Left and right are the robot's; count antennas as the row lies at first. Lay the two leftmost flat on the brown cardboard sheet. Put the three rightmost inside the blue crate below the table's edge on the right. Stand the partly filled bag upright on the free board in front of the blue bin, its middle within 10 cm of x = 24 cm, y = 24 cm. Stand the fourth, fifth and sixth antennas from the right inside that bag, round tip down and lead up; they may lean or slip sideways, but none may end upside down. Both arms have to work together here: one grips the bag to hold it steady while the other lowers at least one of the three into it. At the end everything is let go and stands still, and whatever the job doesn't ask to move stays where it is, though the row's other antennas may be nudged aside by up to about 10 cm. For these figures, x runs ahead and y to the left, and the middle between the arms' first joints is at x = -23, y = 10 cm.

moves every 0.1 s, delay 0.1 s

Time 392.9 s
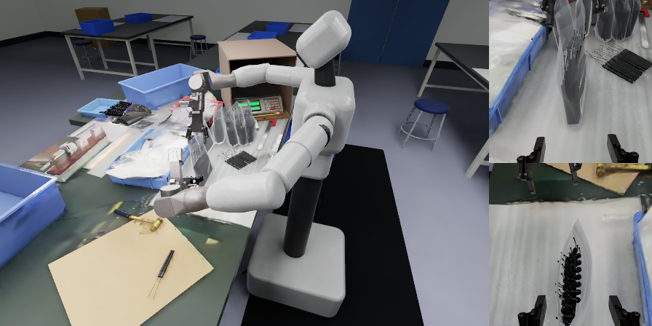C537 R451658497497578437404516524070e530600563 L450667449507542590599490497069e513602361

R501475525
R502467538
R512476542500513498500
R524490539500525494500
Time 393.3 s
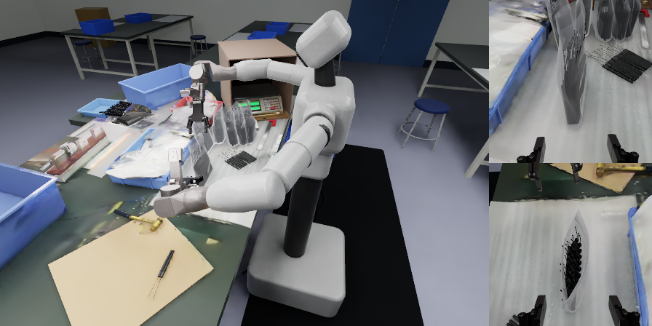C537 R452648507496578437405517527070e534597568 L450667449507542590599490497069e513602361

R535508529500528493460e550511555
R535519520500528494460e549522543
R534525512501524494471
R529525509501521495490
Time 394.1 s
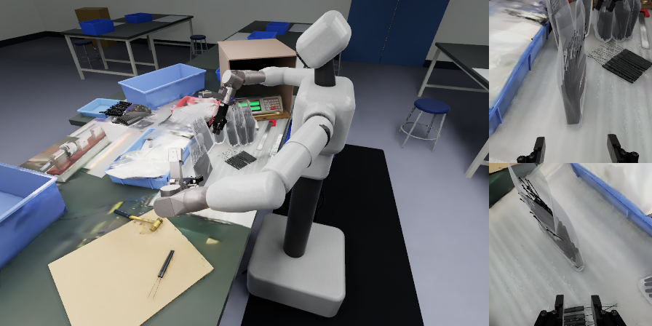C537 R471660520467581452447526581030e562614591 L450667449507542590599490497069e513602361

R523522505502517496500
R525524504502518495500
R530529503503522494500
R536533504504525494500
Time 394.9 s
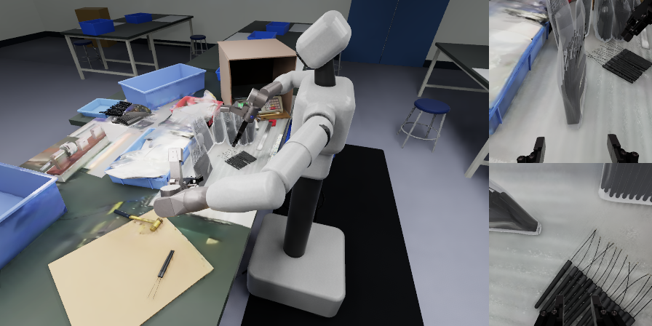C537 R494681526457590490518520596030e573620594 L450667449507542590599490497069e513602361

R542524499503524492500
R538521500503523493500
R531514504504521495500
R528511507505519495500
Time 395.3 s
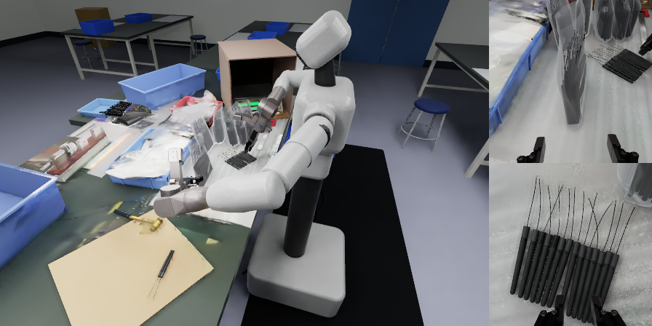C537 R511691526467594507555513583030e566617592 L450667449507542590599490497069e513602361

R519507505504512497500
R511503503503507499500
R506501501501503499500
hold
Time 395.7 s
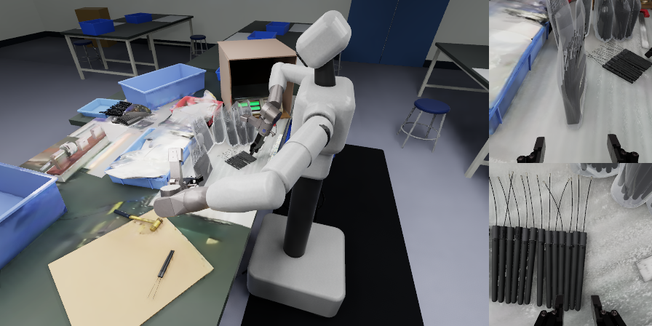C537 R518694528473595516569507572030e556608589 L450667449507542590599490497069e513602361

hold
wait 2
R494500506502501502505 L498501505500502499500
R488501512504502504505 L495501509500503499500
R482504519509503508500 L490502521499506498500
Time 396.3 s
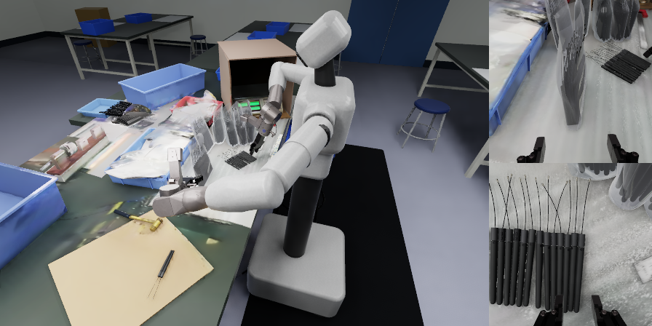C537 R517694529472594518569507572032e554606588 L450667450509542590599489495069e511603363

R479506522513504511500 L487502529499508496500
R487511514510502508500 L489502538499511496500
R494515506505501504500 L491503540499512496500
R500514501 L499502543499509496500
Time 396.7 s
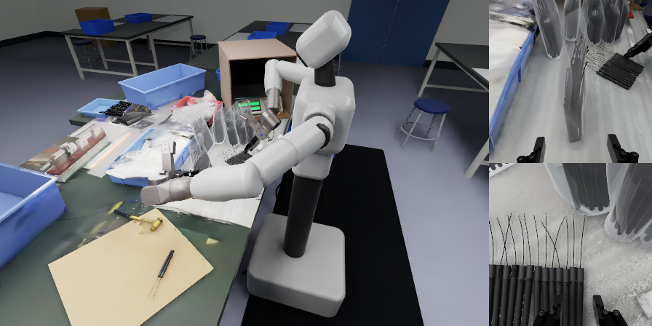C537 R511697536462587531572507569034e546603583 L446668462523542588597484482069e501605374

R501510500e494501494 L504502543499505498500
R501504501e496497497 L508501538
R503503503 L509499535
R507503505 L508499525
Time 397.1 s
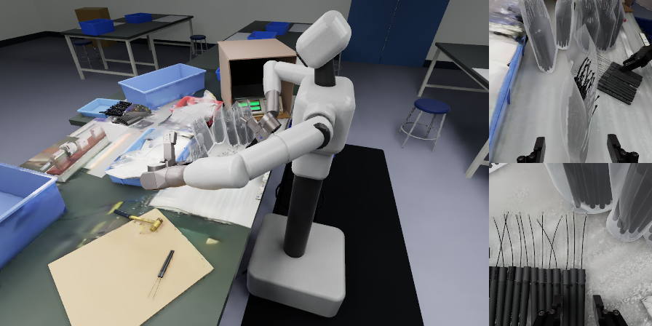C537 R510700535461586532572507569034e545603581 L448669478529542586595481477069e494607384

R509503508 L506498517e498504504
R510503509 L502499508500500500460
R510503509 L501500504501500499460
R507499505 L501501500500500499460
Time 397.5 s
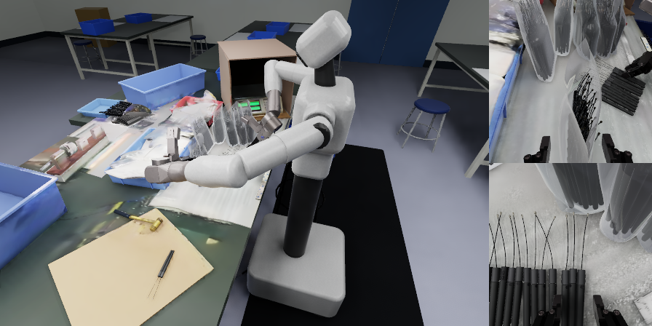C537 R512700537461586531572507569034e546603582 L449668483530542586595481476050e494608386

R504495502501500498500 L501501500500500500460
R498496497503500497500 L501501500500501500460
R491497492505500496500 L501501501500501500460
R491499493503499498500
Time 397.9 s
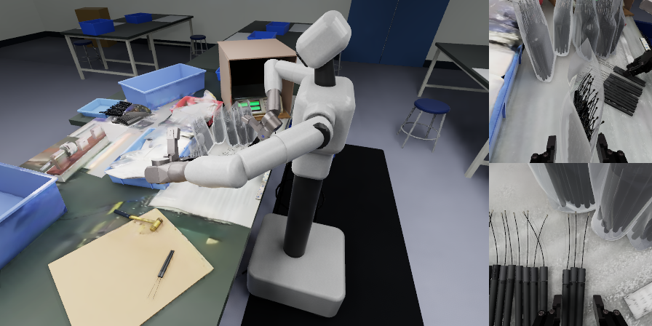C537 R514699538465587534572502569034e545602582 L449668483530542586595481476044e494608386

R493498497
hold
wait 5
R498500504 L500494498
R496500507 L500487496
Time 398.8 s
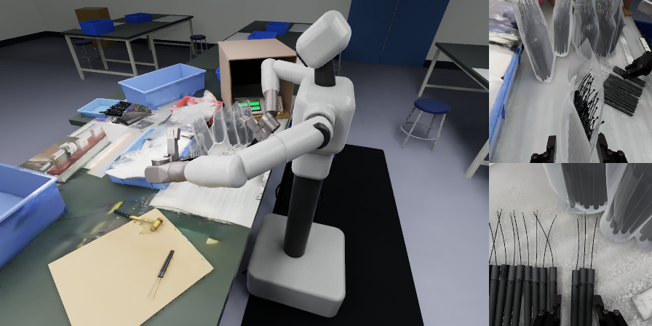C537 R512699536465587535572500570034e542600579 L449668484530541586595481476044e494608386

R494500514 L504482494500498494490
R493500517 L507479494500495488490
R496502513 L511486496500493483490
R500505505 L512492498501492480490
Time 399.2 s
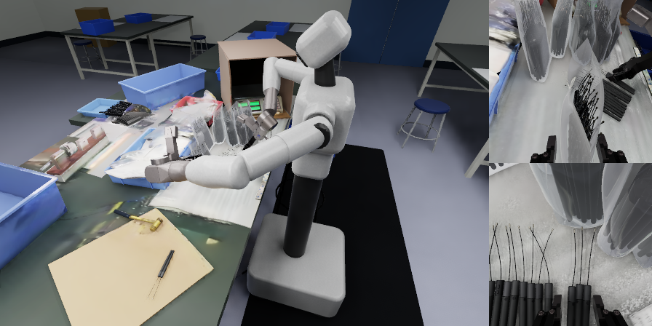C537 R509699541465587535571500570034e545600582 L452664481531539587593469481044e495607382

R502506501e502509502 L513500499501492479490
R502506500e503510502 L514506499500492478490
R502504500 L515508499500492478490
R501502500 L515510498500492478490
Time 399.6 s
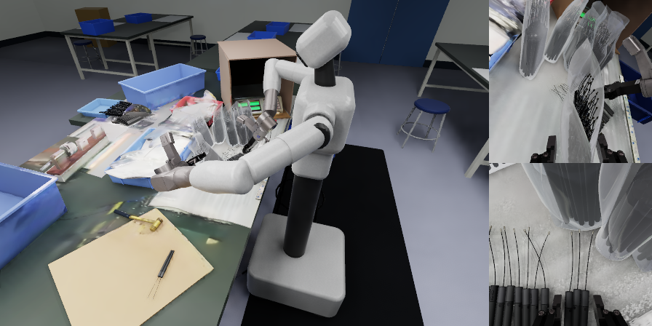C537 R509701542465587536571500570034e546601583 L457665481531530590581442492044e497608379

R500501500500501500466 L515511498499492478490
R500501499500501500466 L515512498499492478490
R500501499500500499475 L514512499499493479490e509514492
R500501499500500499475 L514513498499493481490e510514492
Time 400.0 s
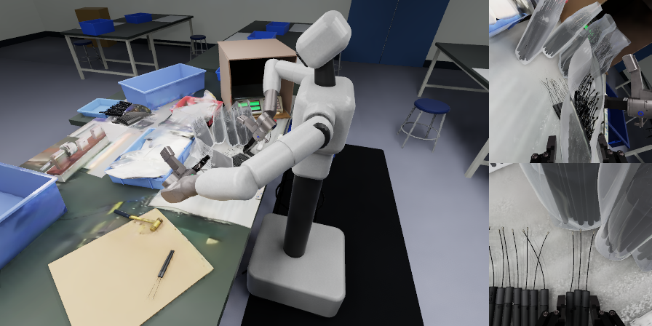C537 R509701542465587536572500569026e546602583 L462671480528524593560420502044e500611377

R500493499500501500475 L509506500501494487490
R501485500 L506503500501497492490
R488474493499496502490 L502498501501498496490
R475468488499492504490 L500496501
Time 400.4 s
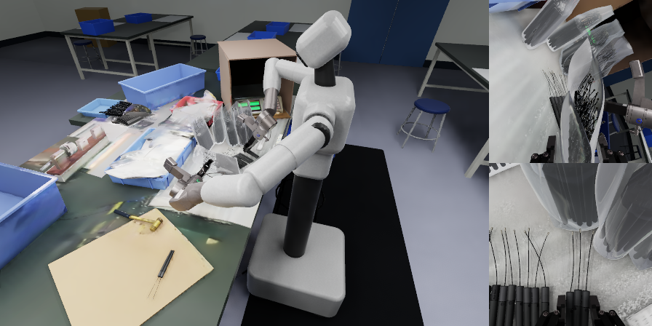C537 R509698542465587536572500570026e546600583 L465676480525521595546412507044e502615375

R457464478499488508490 L500494501
R446464470499486509490 L499494501
R444463467501485509490 L499494501
R446461468502486509490e487491487 L500495500
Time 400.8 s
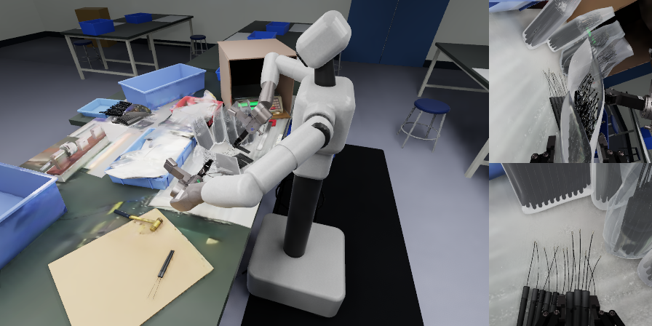C537 R492685532452583528558506581026e544594581 L466676480525520595545411507044e502615375

R449460468502487508490e488493486 L500497500
R450460468502488508490 L499498500
R450460466503487508490 L499498501
R451460465503487508490
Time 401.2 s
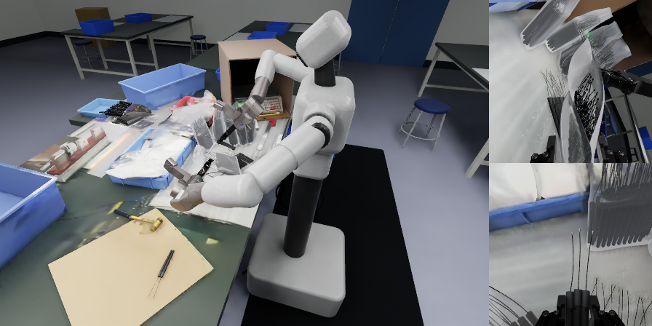C537 R472670520439576520540509591026e539590575 L466675480525520595545411507044e502615375

R450462464503487508490e486497481
R450463464504487508490e487501481
R451469462503486507490
R450471460503486507490
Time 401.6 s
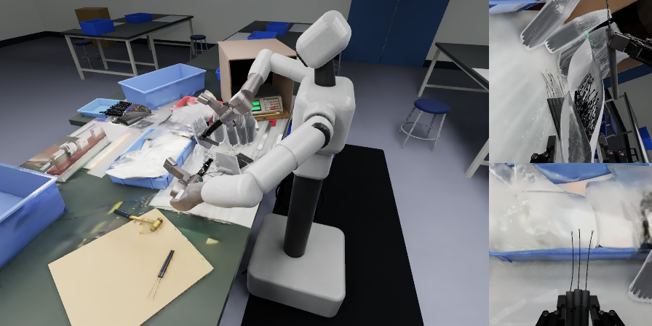C537 R452655505428568510521507598026e533588566 L465674480525520595545411507044e502615375

R449477459504485508490
R448483456504483509490e485514472
R458501458505483508490e487524475
R469517460503485506490
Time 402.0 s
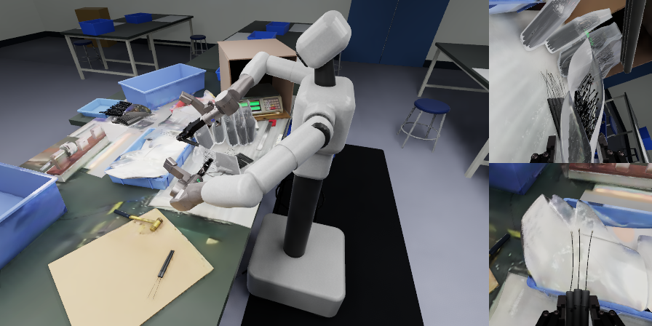C537 R431647488419558496496501600026e527589556 L465674480525520595545411507044e502615375

R484522471503489503490
R492520484503493502490
R497512493501497501490e499513497
R500505498e500510500
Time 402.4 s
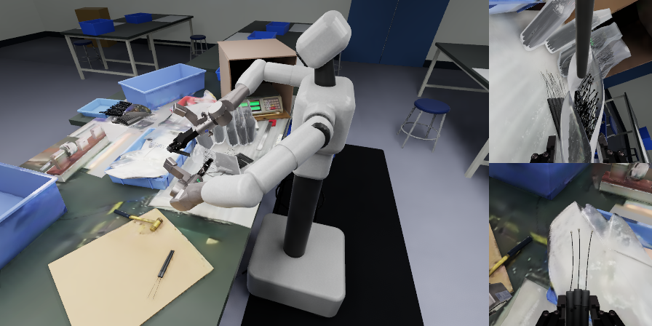C537 R424653478417554486481497598025e525595549 L465674480525520595545411507044e502615375

hold
hold
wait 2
R503503501
R507506502
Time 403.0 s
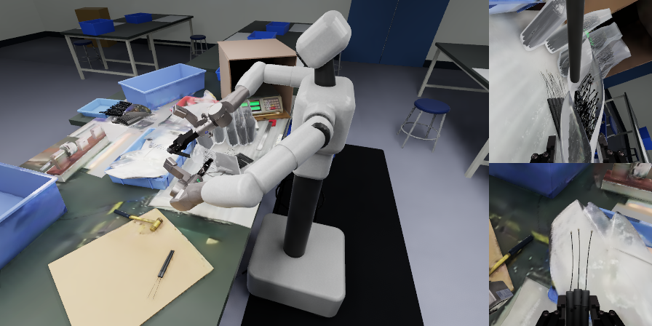C537 R425654478417554486481497598025e525597550 L465674480525520595545411507044e502615375

R517513503
R525518505
R530521505e507517518
R530521506e508520518
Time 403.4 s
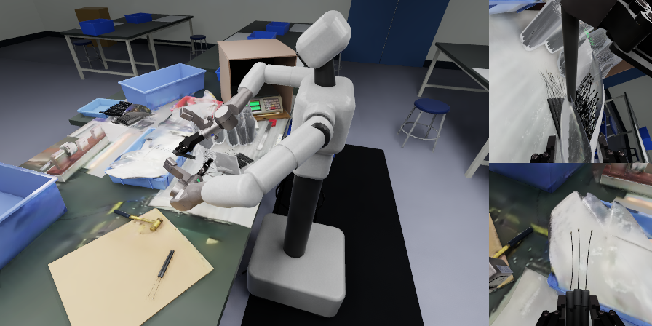C537 R431658479417554486482497598025e526599553 L465674480525520595545411507044e502615375

R522517503
R514512501
R506505501500499500514
R503503501500499499511
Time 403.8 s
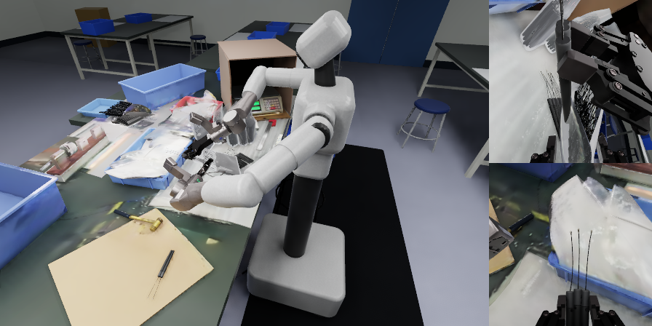C537 R439664481417554486481497598026e528604558 L465674480525520595545411507044e502615375

R501501500500500500509
hold
hold
hold
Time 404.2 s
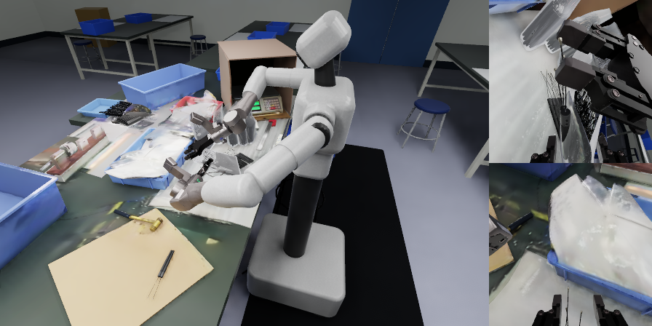C537 R439664481417554486481497598035e528604558 L465674480525520595545411507044e502615375

hold
hold
hold
hold
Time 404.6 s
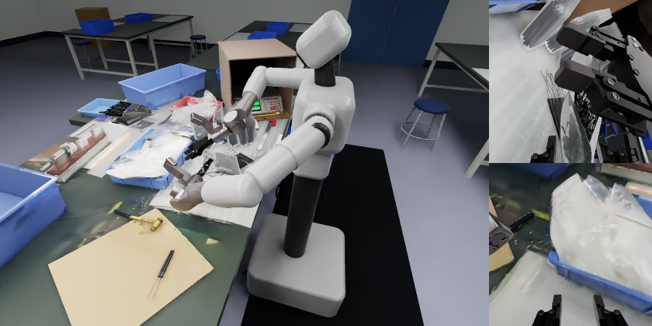C537 R439664481417554486481497598035e528604558 L465674480525520595545411507044e502615375

hold
R498494500
R495488500
R499473508
R504462517
R513461532499502500500 L500498498500500502490
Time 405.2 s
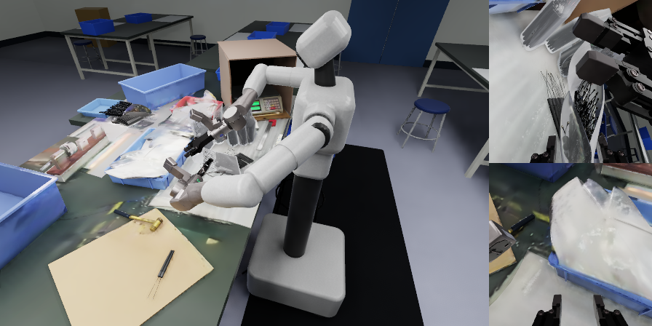C537 R440659482418555485481497598035e530601561 L465674480525520595545411507044e502615374

R520465541498504500500e525496541 L500496496500499505490
R532473542497506499500e529504542 L499492491501498511490
R541479537495507498500 L499487488502497516490
R547486529496506498500 L498485487501496519490
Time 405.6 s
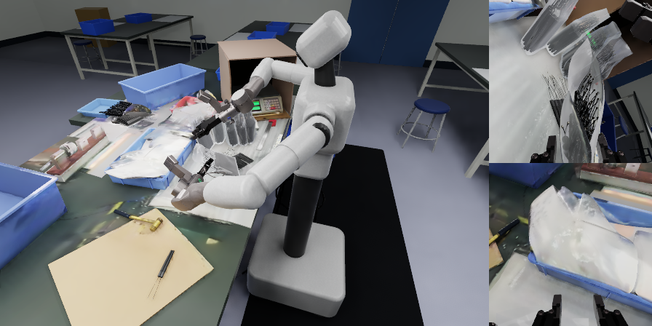C537 R450647497418556489487500599035e539598575 L465673478521521596555416507044e505613371

R545488527497506499500 L500484489501497520490
R534494517498504499500 L500482491500499521490
R522496512498503500500 L500482492498500521490
R510498505 L500486494497500521490
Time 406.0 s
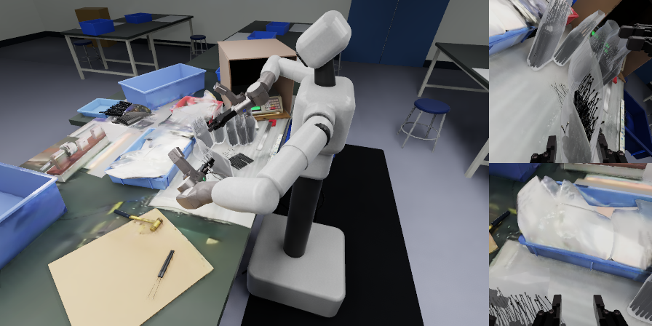C537 R466644506418557493494505600035e548598584 L465667474511526596576436509044e512609363

R503498503 L501490497497500521490
L503495501494501520490
Re499489499 L503497503492501520490
Re499487499 L502501503493501519490
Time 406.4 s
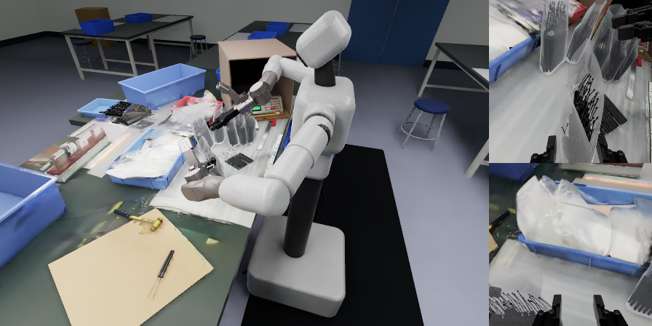C537 R468643507418557493495506600035e549598586 L465665472502536593592462512044e516605359

R499498500 L501505501495501517490
L501508500497501509490
L501510499499500503490
Re499490499 L500507499e502506500
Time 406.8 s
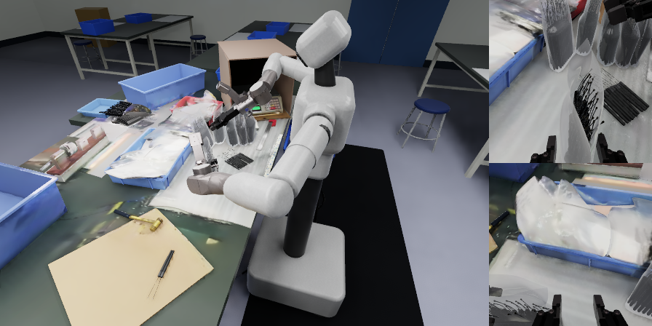C537 R468643507418557493495505600035e549595585 L465667473496542591597480513044e518604358

Re499490499 L500505499e502506499
L500501499500500500527
L500502499500500500527
L499502499500500500523
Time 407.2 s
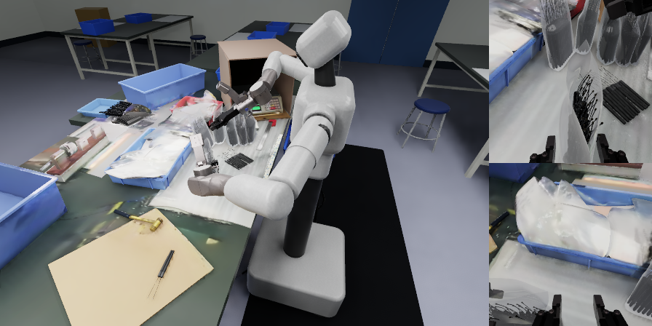C537 R468643507418557493495505600035e549593585 L465667473497541591597481513055e518606358

L499503498500499500506
L500502499
hold
hold
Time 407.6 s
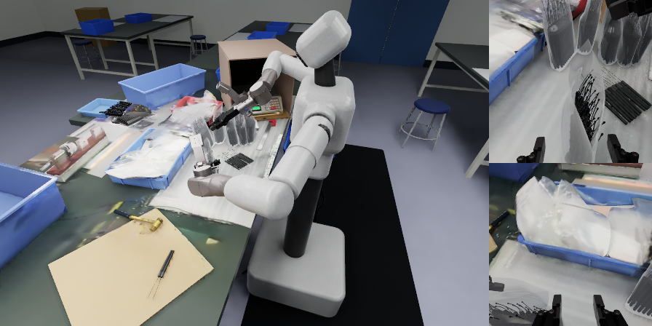C537 R468643507418557493495505600035e549593585 L465668473496541591597481513069e519606358

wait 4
L501500493
L502499486
L504498469
L506495456
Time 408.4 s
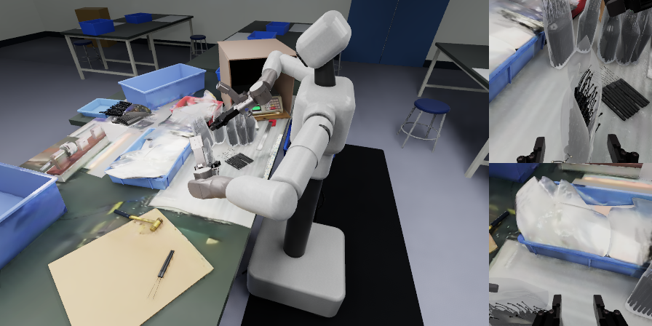C537 R468643507418557493495505600035e549593585 L466667469496541591597481513069e522604356

L505495448
L505494448
L502496461
L500497474
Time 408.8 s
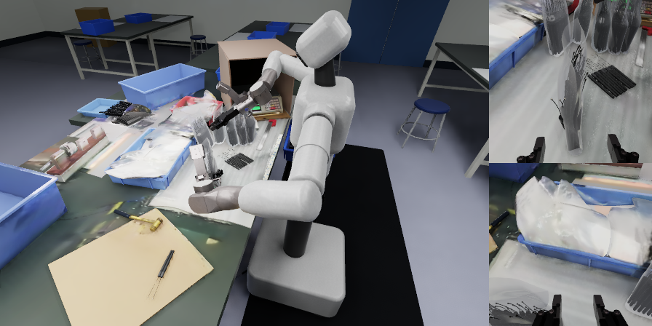C537 R468643507418557493495505600035e549593585 L469665450496541591597480513069e532600350

L500498489
L498500495
hold
hold
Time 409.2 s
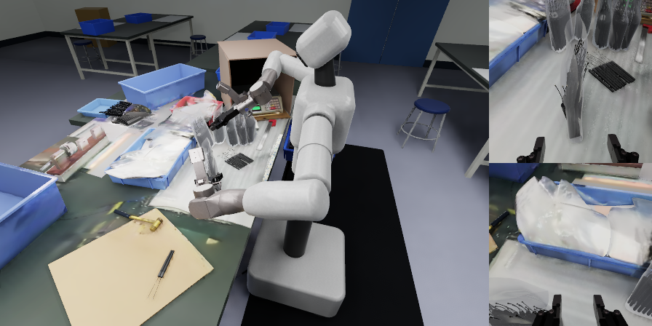C537 R468643507418557493495505600035e549593585 L469664446496541591597480513069e535598349

hold
hold
hold
hold
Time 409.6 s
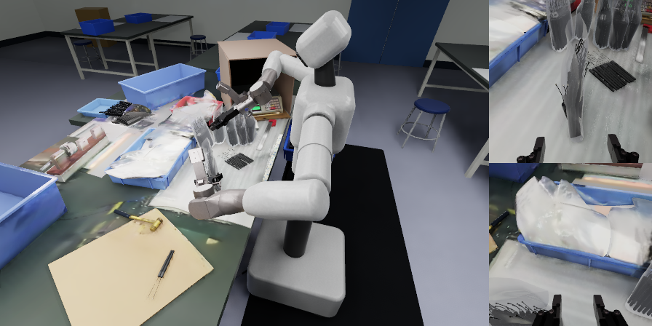C537 R468643507418557493495505600035e549593585 L469664446496541591597481513069e535598349

hold
hold
hold
hold
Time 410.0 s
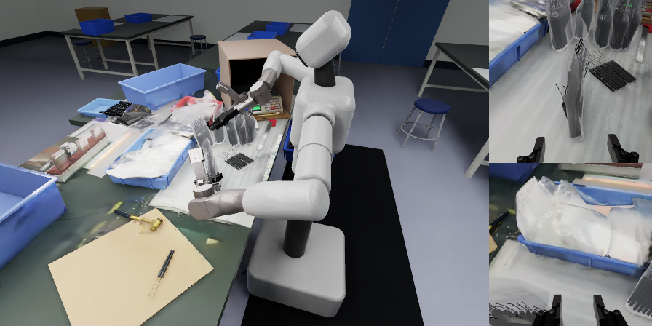C537 R468643507418557493495505600035e549593585 L469664446496541591597481513069e535598349

hold
hold
hold
hold
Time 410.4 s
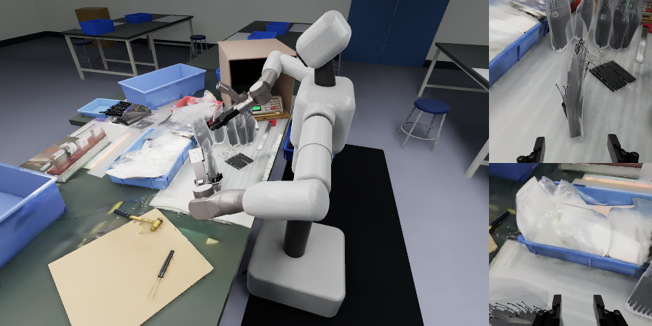C537 R468643507418557493495505600035e549593585 L469664446496541591597481513069e535598349

done
